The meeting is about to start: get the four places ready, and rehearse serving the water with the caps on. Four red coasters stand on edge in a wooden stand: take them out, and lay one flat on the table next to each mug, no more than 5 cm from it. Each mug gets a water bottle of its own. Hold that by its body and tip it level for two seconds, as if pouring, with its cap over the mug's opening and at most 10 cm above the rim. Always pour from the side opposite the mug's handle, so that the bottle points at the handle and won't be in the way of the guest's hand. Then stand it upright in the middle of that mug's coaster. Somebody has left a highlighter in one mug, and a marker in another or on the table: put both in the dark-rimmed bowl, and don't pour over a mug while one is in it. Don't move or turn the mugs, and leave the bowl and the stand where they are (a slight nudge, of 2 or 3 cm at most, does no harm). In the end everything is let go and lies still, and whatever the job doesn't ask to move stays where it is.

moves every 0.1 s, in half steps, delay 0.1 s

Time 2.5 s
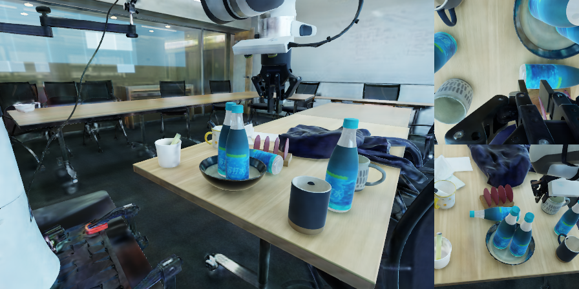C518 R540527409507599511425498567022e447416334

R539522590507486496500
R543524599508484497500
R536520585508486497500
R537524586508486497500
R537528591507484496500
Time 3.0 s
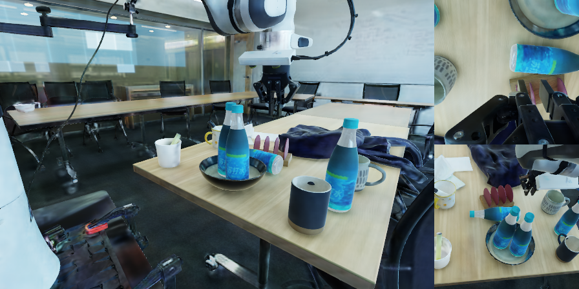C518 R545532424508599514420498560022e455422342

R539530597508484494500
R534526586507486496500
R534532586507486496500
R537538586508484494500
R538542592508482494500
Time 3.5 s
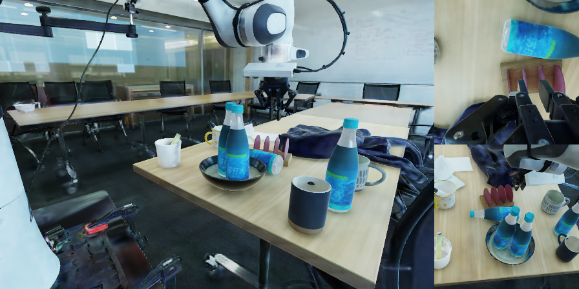C518 R548538436509598517416499554022e460429349

R534536579507486496500
R531540571507488496500
R530540562507490496500
R528538556507490496500
R525534551505490497500
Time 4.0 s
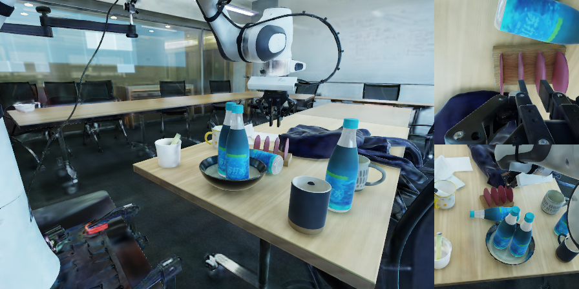C518 R551547448510597521412499547022e466438356

R522524543505492497500
R519520535505494497500
R519516528503496498500
R516516523
R513514520
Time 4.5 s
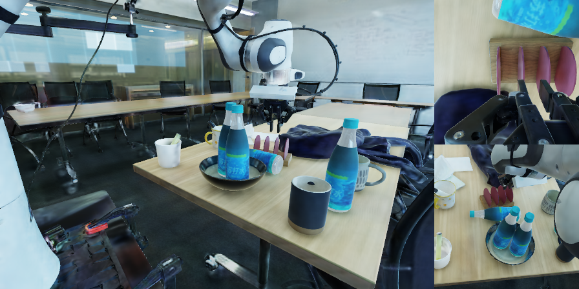C518 R553552452510597522411499545022e469443359

R512514518
R512514518
R512512518
R511506517
R510500515
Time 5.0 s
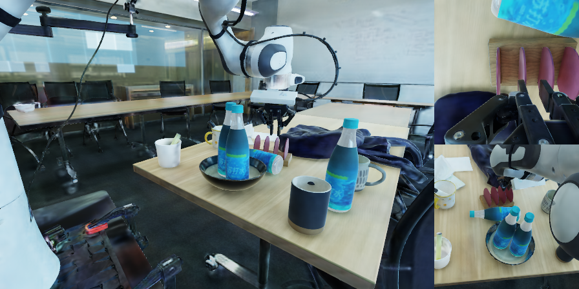C518 R554555453509597522411498545022e470445360

R510496515
R509494513
R509496513
R507498510
R504500507
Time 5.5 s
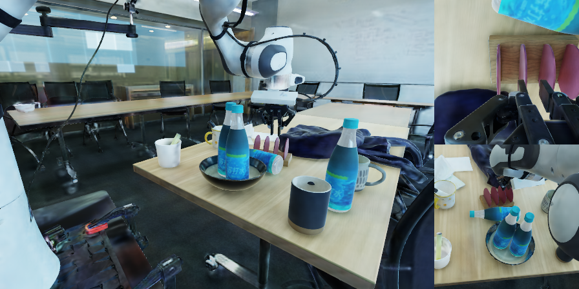C518 R554555454510597523410499544022e470446360

R503500505
hold
hold
hold
hold
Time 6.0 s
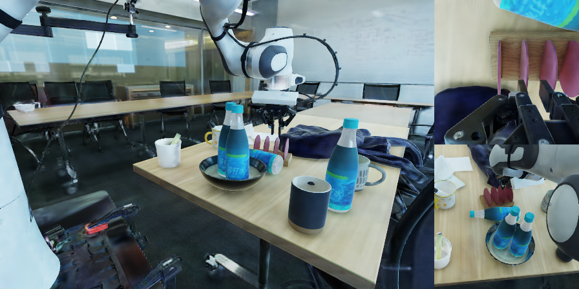C518 R555555455510597523410499544022e471447361

hold
R502510496
R503520493
R505532497
R507536500
R508534502
R509522503
R508518504
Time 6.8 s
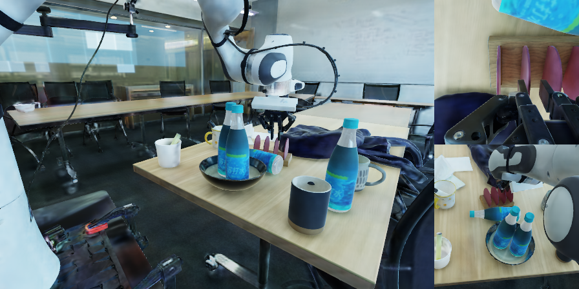C518 R555560455510597523410499544022e472449362

R508514504
R508516504
R508518504
R506520506
R505514504
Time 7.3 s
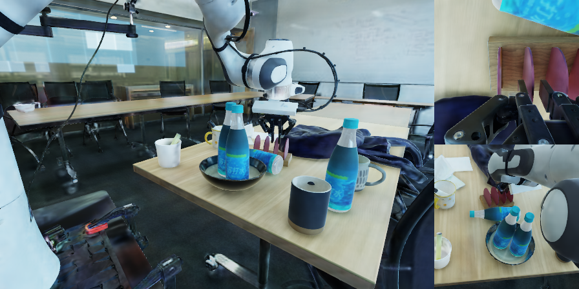C518 R556563456510597523410499544022e473452363

R505508504
R504502502
hold
hold
hold
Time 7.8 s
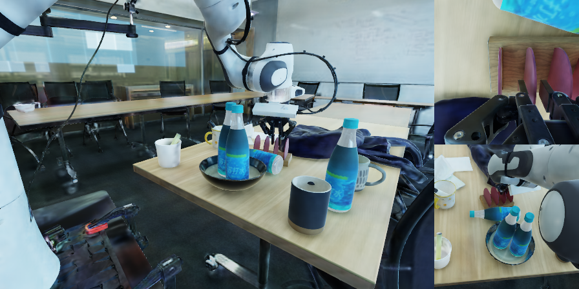C518 R556565456510597523410499544022e473453363

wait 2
R500500500500500500478
R500500500500500500478
R500500500500500500482
R500500500500500500493
hold
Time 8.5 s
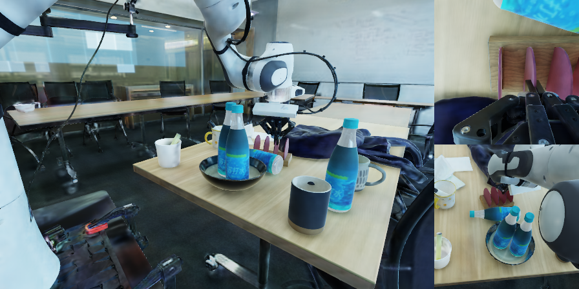C518 R556565456510597523410499544004e473453363

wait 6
R501486502
R501472502
R501450502502500499496
R497434499
R495400496
R492374491
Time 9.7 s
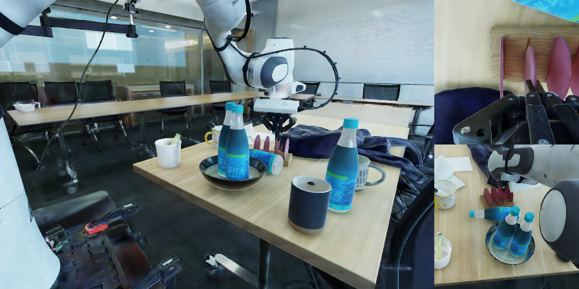C518 R558560458512596525410500544004e473451362

R484358470497506507496
R478354450500510510496
R471394421504518517496
R463438395505524521496
R456476378504526524496
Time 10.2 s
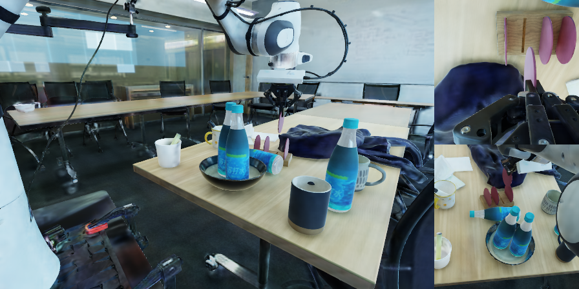C518 R559537455511595528412497547004e469441357

R455494398502520521496
R450502401502520518496
R448504402505520518496
R448508395507522517496
R455504412506516513496
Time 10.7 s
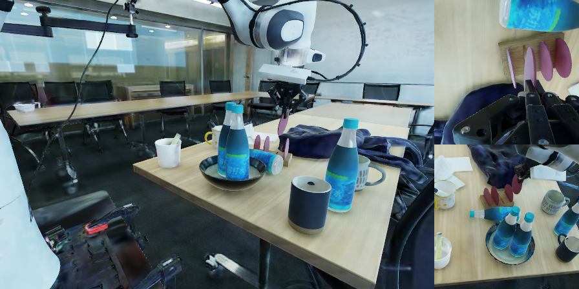C518 R556537438503595530421484559004e467433348

R456504407506516513496
R453504406508518512496
R451508395509520513496
R456504414505514511496
R456504409505516511496
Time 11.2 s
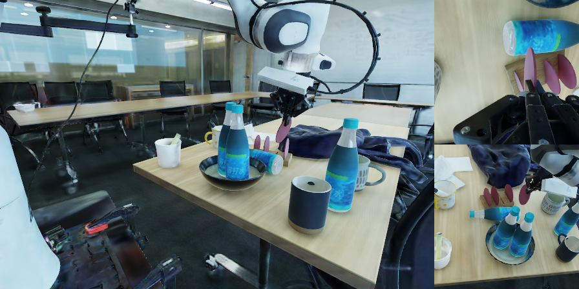C518 R553541423499594535430474566004e465427340

R454504408508518512496
R452508400509520513496
R457506415507516510496
R455504412507516510496
R454504410508518512496
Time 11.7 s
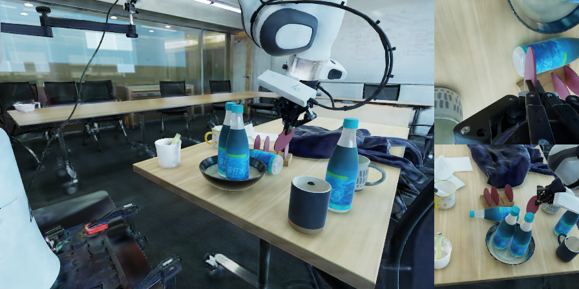C518 R550543411496592540438467571004e462424335

R450508401509520513496
R457504418507516510496
R453504416508518512496
R450506415511518512496
R444508407513522515496
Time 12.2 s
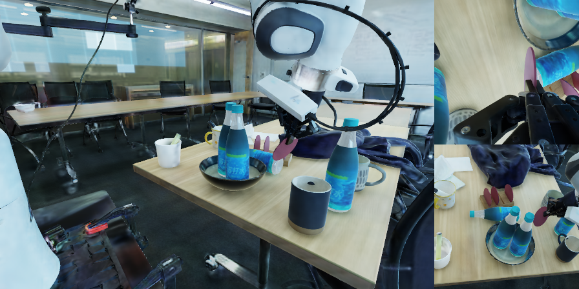C518 R547547396495588546450457576004e460421329

R450504423511516512496
R447506422513518515496
R441508424517518518496
R438510423520520518496
R433520419523522520496
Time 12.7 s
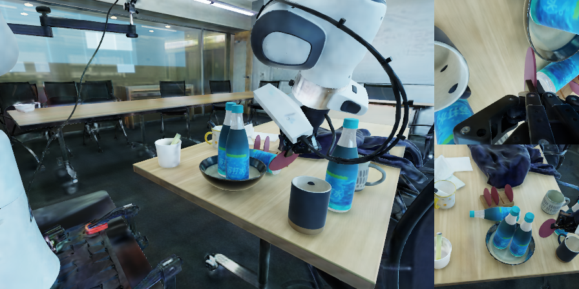C518 R542551382494583555464447577004e459419324

R430528422528524524496
R439520442522518519496
R440530458526518521496
R444538475529520521496
R452534486527516518496
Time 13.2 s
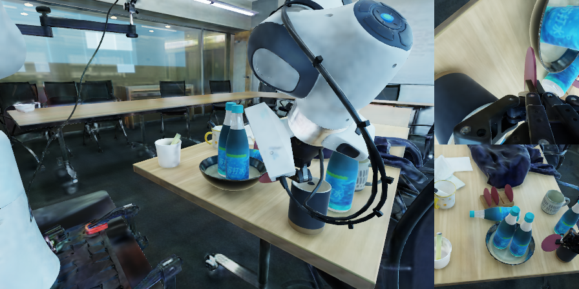C518 R534557372493573568481432571004e461420319

R459542494523512516496
R468538502522510514496
R471534507521508513496
R478528507518506512496
R486522505513504508496
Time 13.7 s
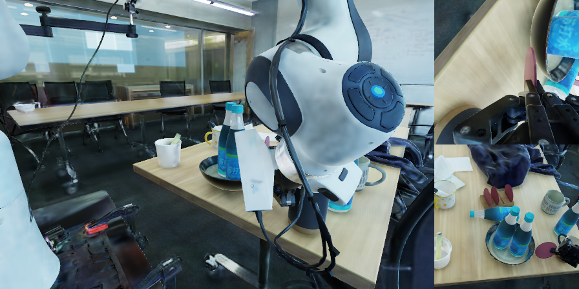C518 R529566372492564577491423563004e467424318

R494516502509502506496
R497512502507502503496
R497510502507502503496
R496512501
R494512499
